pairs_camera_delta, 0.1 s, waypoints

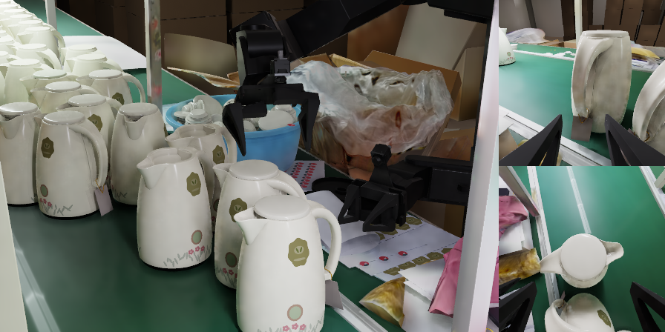R 41 -31 1140, 13 94 -30, -98 6 -21, 99. L 176 93 1235, -61 36 -71, -79 -22 57, 44. Camera 664, 0 -94 -35

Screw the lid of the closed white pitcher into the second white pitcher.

done
